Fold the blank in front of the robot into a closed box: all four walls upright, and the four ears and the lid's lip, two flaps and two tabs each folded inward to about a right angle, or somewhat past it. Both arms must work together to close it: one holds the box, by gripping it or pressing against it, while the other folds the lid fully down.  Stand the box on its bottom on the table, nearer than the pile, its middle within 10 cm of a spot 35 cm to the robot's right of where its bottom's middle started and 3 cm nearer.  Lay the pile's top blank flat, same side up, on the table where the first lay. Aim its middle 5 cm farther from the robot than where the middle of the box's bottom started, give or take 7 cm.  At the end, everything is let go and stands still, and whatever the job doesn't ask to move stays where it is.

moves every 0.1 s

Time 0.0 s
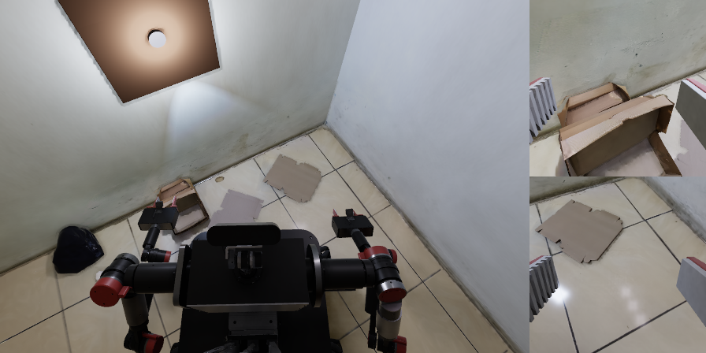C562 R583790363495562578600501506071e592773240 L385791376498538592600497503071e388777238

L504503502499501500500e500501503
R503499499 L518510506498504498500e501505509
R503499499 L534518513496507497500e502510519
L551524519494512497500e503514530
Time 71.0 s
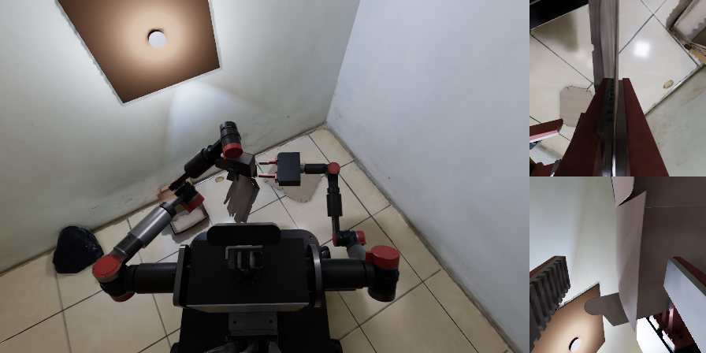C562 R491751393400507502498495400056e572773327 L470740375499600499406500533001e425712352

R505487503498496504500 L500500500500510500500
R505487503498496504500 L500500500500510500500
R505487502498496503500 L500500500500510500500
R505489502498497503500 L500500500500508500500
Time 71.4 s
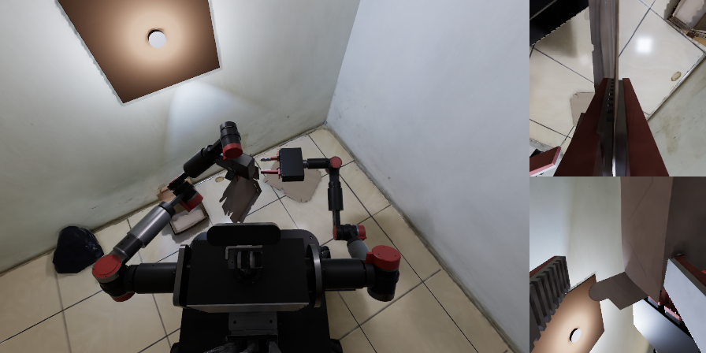C562 R493745394400502496504491400056e572769332 L470740375499600499412500547001e424711353

R505489502498497503500 L500500500500508500500
R505488502498496503500 L500500500500510500500e503503498
R505487503498496504500 L500500500500510500500e504503498
R505487503498496504500 L500500500500510500500
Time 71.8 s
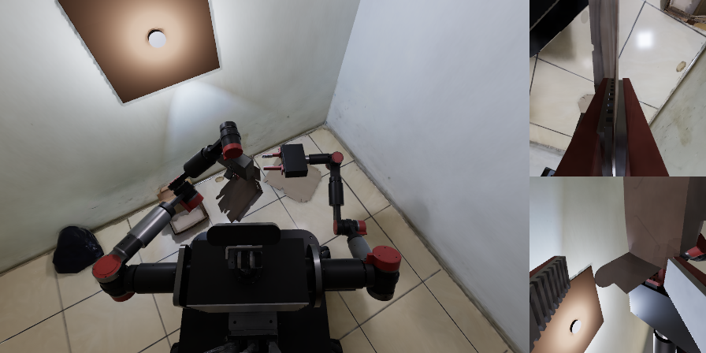C562 R495740395401496490511488401056e573766336 L470739375500600500420499559001e425711352

R506487502498496504500 L500500500500510500500
R505488502498496503500 L500500500500508500500
R496493501 L500500500500504500500
R488497499
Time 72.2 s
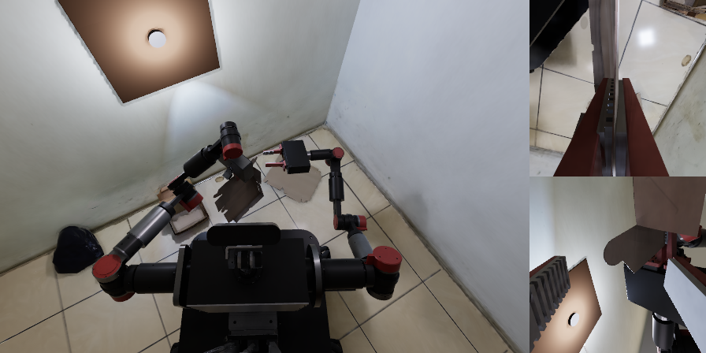C562 R495736396401492486515486402056e572763340 L470740375499600500425500567001e424711353

R486499499
R486499499
R487498499
R487499498
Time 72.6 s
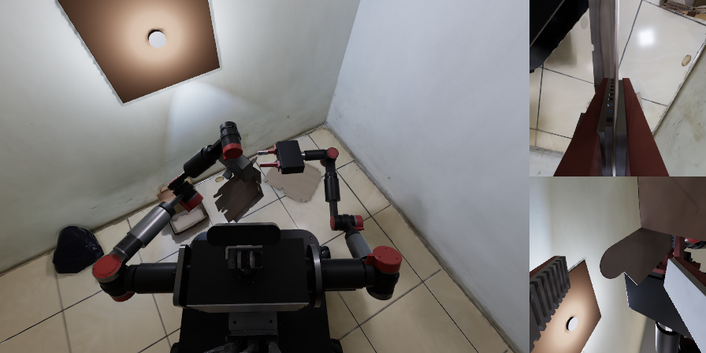C562 R490735395401492486515486402056e569763339 L470740375499600500425500567001e424711353

R487499498
R487498499
R486498499
R487499499
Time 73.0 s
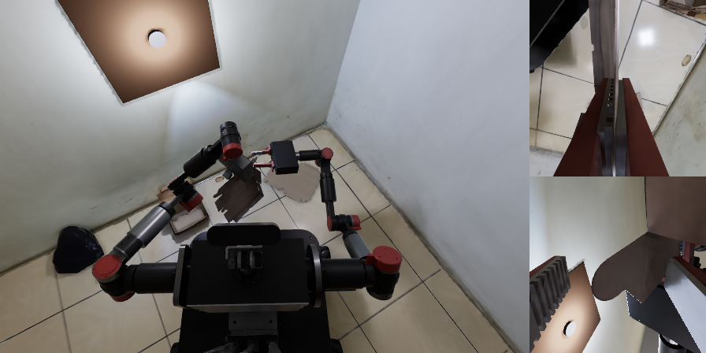C562 R484735394401492486515486402056e566763338 L470740375499600500426500567001e425711353

R494499497500500500460
R501499495500500500460 Le504503498
R500499495500501500461 L500500500500498500500e504504498
R498499495500502499473 L500500500500496500500
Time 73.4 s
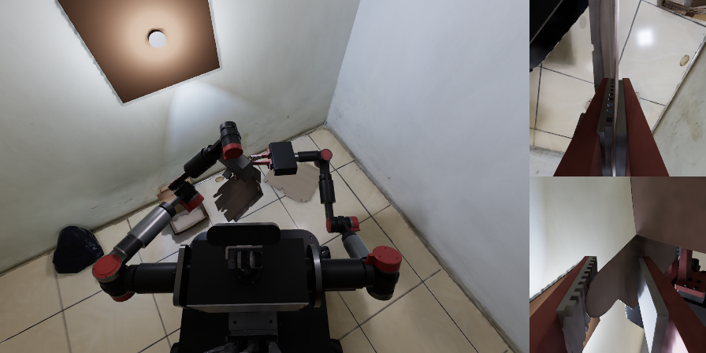C562 R483734392401493487514486402016e565764337 L470739375499600500424499565001e425712352

R496499497499504498485 L500500500500492500500
R494500500498506497500 L500500500500488500500
R492500502499507497500 L500500500500485500500
R490500504499508496500e490506490 L500500500500483500500
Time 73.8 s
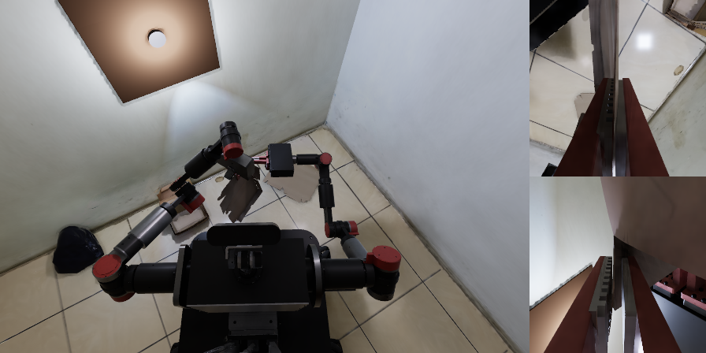C562 R480734392400497496504484401006e564767333 L470739376499600500413499550001e426712352

R490501505498508495500e490505491 L500500500500483500500
R490501505499508496500 L500500500500483500500
R490500504500508496500 L499500500500482500500
R489500503500508495500 L499500500500482500500
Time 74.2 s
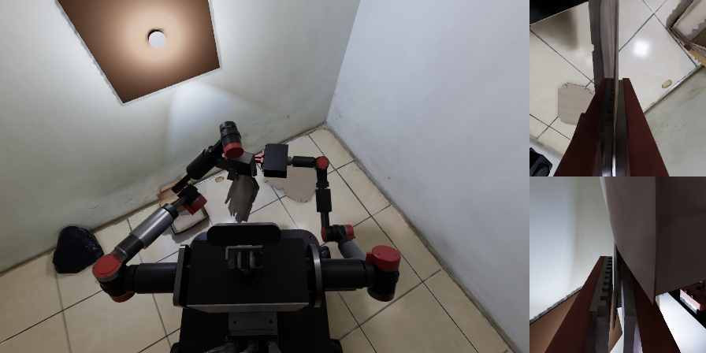C562 R476734395401504509490483402005e561769329 L470739375500600500403500525001e428714351

R489500503500509495500 L500500500500483500500
R490500502500509496500 L500500500500483500500
R495500501500504498510 L500501500500490500500e498498501
R500501500500500499510 Le495497503
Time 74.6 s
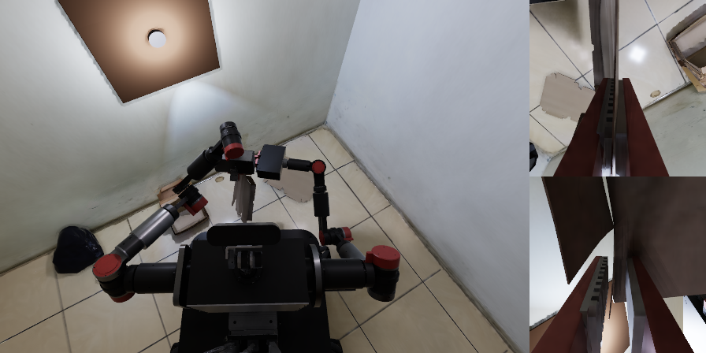C562 R472734395402508518481483403013e559770327 L470740375500600499400500507001e428714351

R506500498
R509499498
R509499498
R508499498
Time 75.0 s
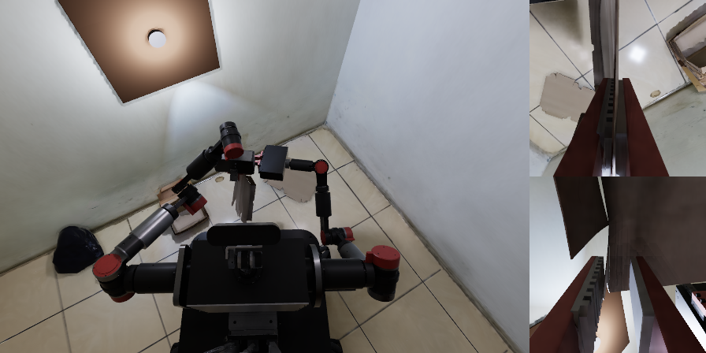C562 R475733394402509517482484403015e560771327 L470740375500600500400500507001e428714351

R507500499
R507500499
R506500499
R505499499
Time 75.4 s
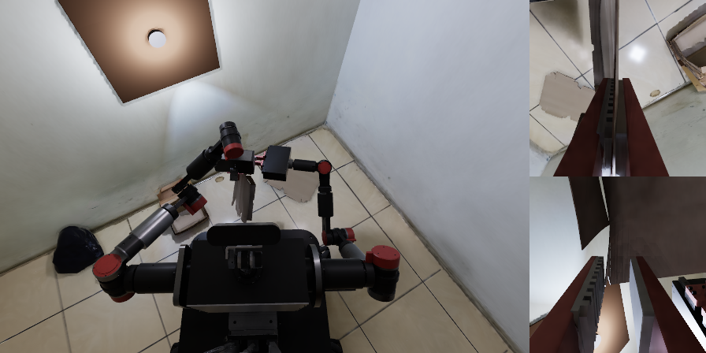C562 R478733393402509517482484403015e562771327 L470740376500600500400500507001e428714351

R505499499
R505500499
R504500499
R503500499 Le496496502
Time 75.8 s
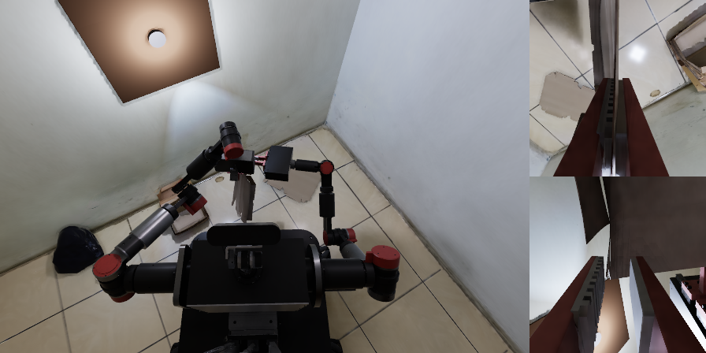C562 R480733393402509517482484403015e563771327 L470740375500600500400500507001e428714351

R503500499 Le496496502
R503500500
R503500500
R503500499
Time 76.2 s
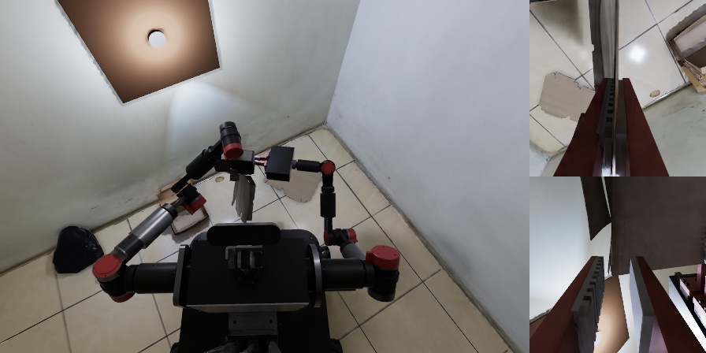C562 R481733393402509517482484403015e564772327 L470740375500600500400500507001e427714351

R503499499
R502499500
R502500500
R503500499
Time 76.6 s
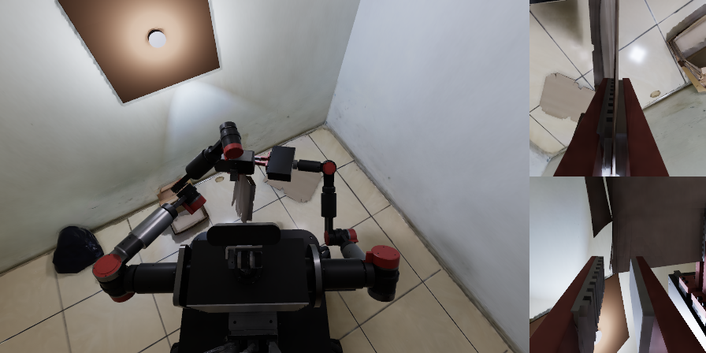C562 R482733392402509517482484403015e564772327 L470740375500600499400500507001e427714351

R503500499
R503500499
R502500500
hold
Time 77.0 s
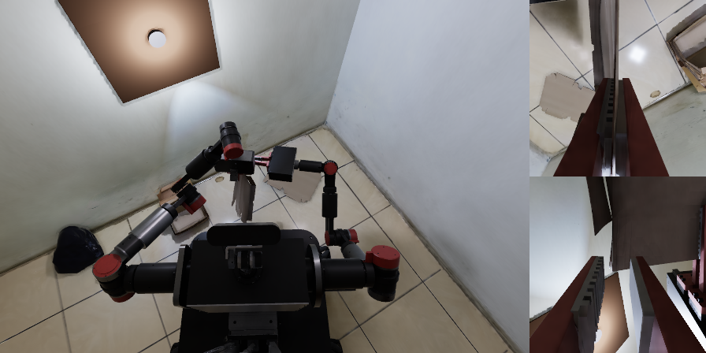C562 R483733392402509517482484403015e565772326 L470740375500600499400500507001e427713351

hold
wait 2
R502500494502501501539 L499500502500496501500
R504501489504501501539 L499500504500491501500
R505502487505500500529 L500499505500490500500
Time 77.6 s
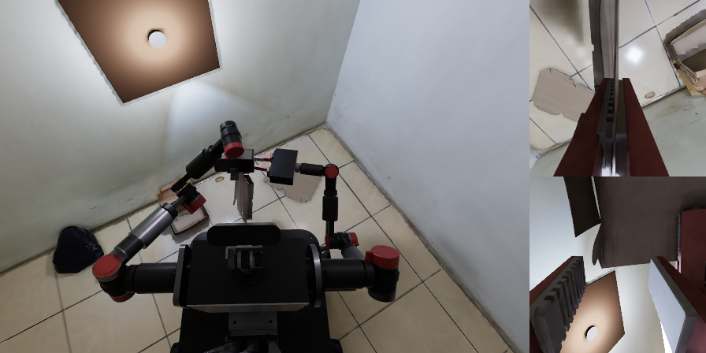C562 R484733389402508518481487403043e565774323 L470740376499600500400499499001e427713351

R504502489504500500517 L500499504500492500500
R504502490504501501505 L499500504500493500500
R504502488504501501500 L499500505500491500500
R504502487504500501500 L499500505500490500500
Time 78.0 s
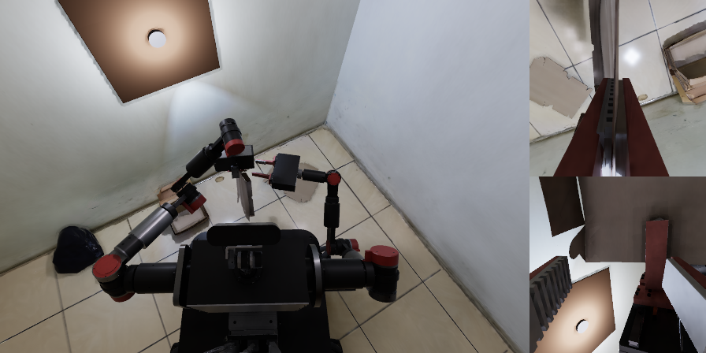C562 R486734384402505519481493402054e566777318 L469740378499600499401499485001e427712351

R504501489504500500500 L499500504500492500500
R504501490504500500500 L499500504500493500500
R505502488504500501500 L500500504500492500500
R505502487504501501500 L500500504500491500500
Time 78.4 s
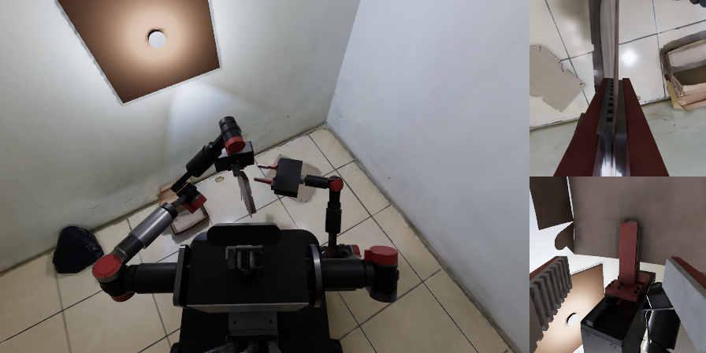C562 R488734379402503519481499402054e567780313 L469740380499600499404499473001e427712351

R504502490504501501500 L499500504500492500500
R504502490504500501500 L499500504500492500500
R504501488504500500500 L499500505501491500500
R504501487504501500500 L499500505501491500500
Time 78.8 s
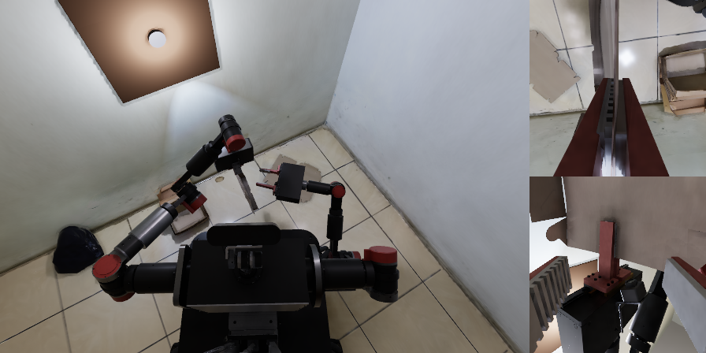C562 R490735374402501520480505402054e568782307 L468740382499600500408499460001e428712351

R504502489504501501500 L500500504500492500500
R504502489504500501500 L500500504500492500500
R504501488504500501500 L499500504500491500500
R504501488504501501500 L499500505500491500500
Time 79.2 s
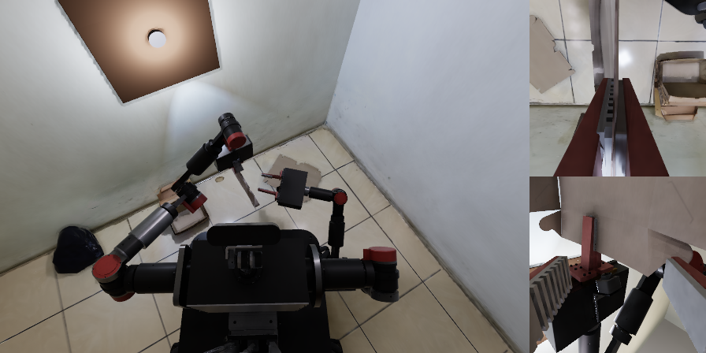C562 R492735369402497520480511403054e569784301 L468740384499600500415499448001e428711351

R504502490504501500500 L499499504500492500500
R504502489504500500500 L499499504500492500500
R505502488504500501500 L499500505500491500500
R505502487504500501500 L499500505500491500500
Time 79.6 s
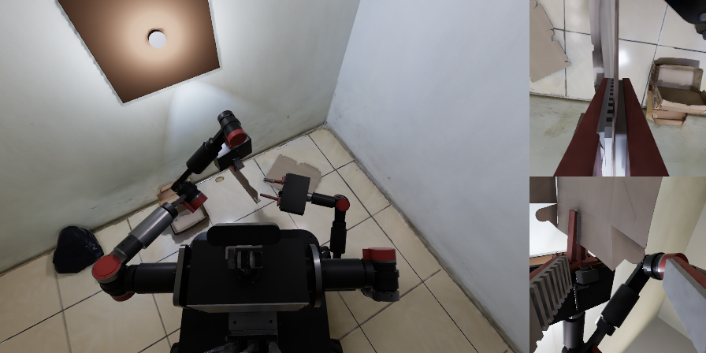C562 R495736364402495520479517404054e570785295 L467740386499600499422499437001e428710351

R504501489504500500500 L500500504500492500500
R496500497e492500494 L500500502500496500500
R489500502e487498499
R486498503
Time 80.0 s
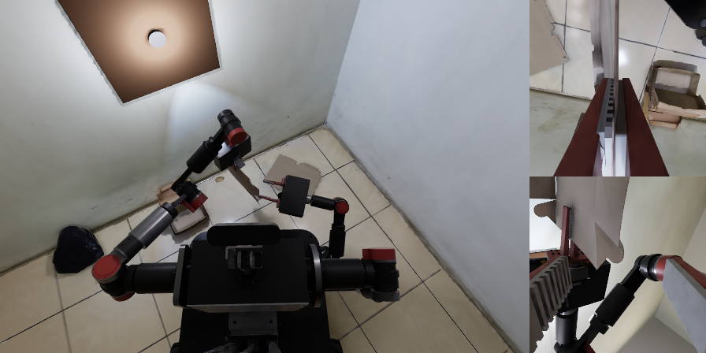C562 R493736363402494521478520404054e568785293 L467740386499600499426499433001e428710351

R486498504
R488499504
R488499503
R487498503
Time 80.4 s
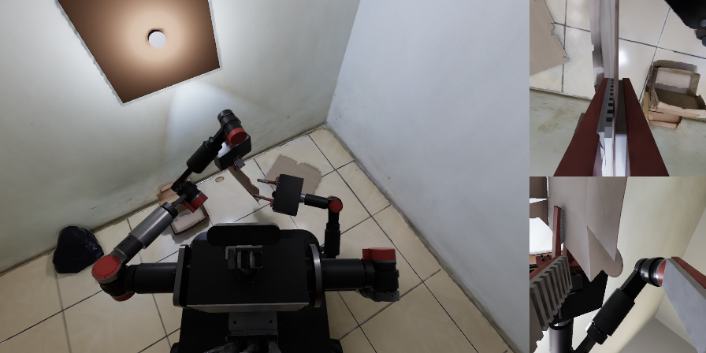C562 R487736364402495521479520404054e565784294 L467740386499600499426499433001e428710351

R487498503
R487499504
R487499503
R495498504500501500460
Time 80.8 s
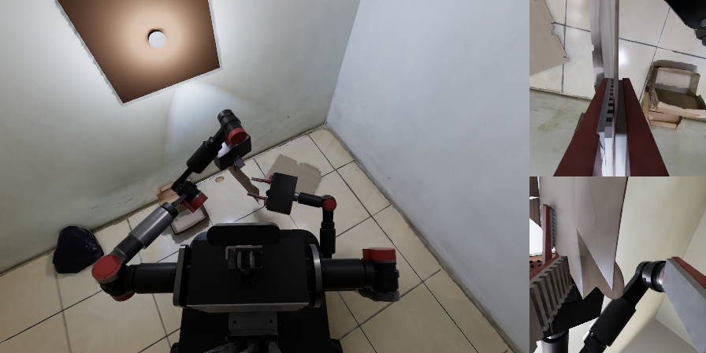C562 R482735365402495521479520404049e562784295 L467740387499600499426499433001e428710351

R502498505500500500460
R501499505500499500463 L500500500500502500500
R498499504500498499475 L500500500500504500500
R495499501501495497488 L500500500500509500500
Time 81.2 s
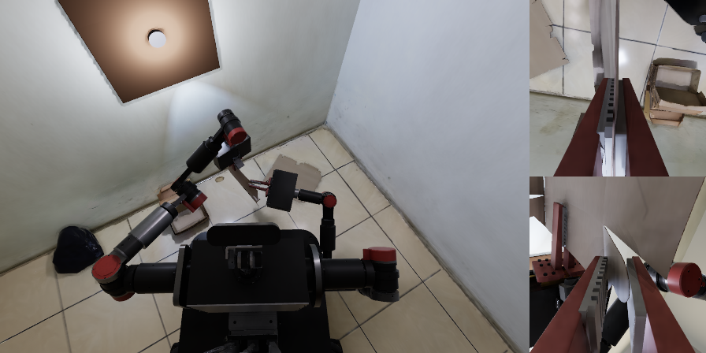C562 R482734367402495519480520404010e562783299 L467740387499600499422498438001e428709351

R492499499501493496500 L501500500500512500500
R490499497500491494500 L501500500500515500500
R488499494500490493500 L501500500500517500500
R487499495500490494500 L500500500500518499500
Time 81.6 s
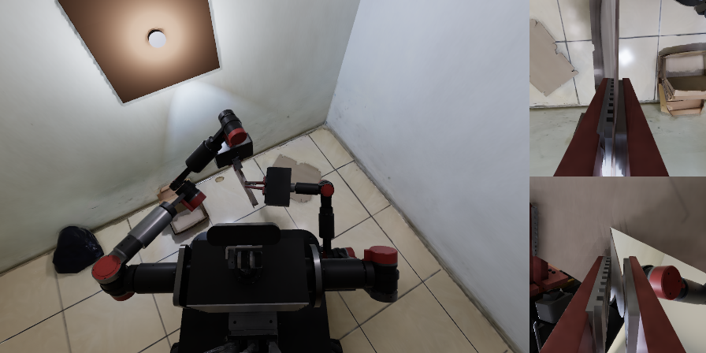C562 R477734365400504506495521402007e562779311 L468740386499600499409499458001e427708352

R487500496499490494500 L500500500500518499500
R486499497499490494500 L500500500500518500500
R486499497499490494500 L500500500500518500500
R492499498499494497500 L500500500500511500500
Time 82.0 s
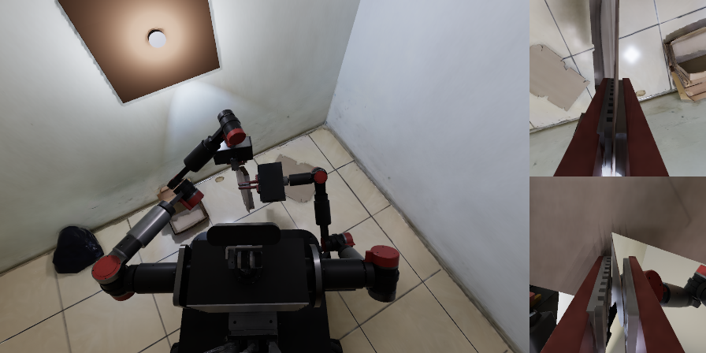C562 R472734364401512491511520403007e561774322 L468740386499600499402499482001e425708352

R492499500499494497500 L500500500500511500500
R489500500498491495500 L500500500500516500500e503501499
R492499499499494497500 L500500500500510500500e505502498
R498498499500498499508
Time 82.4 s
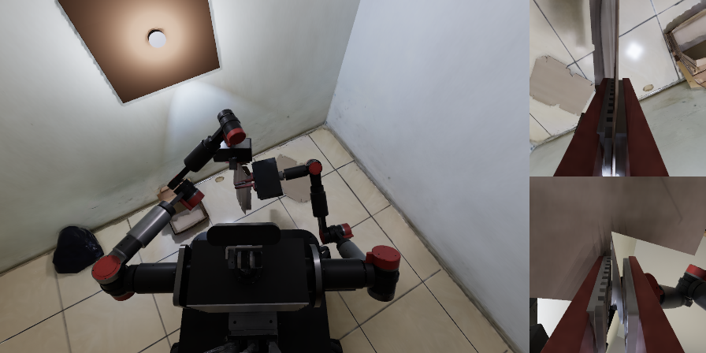C562 R469734364403517483520517404009e559769328 L468739387499600500400499497001e426708352

R502499500500500500508
R506499501
R509499502
R509499501
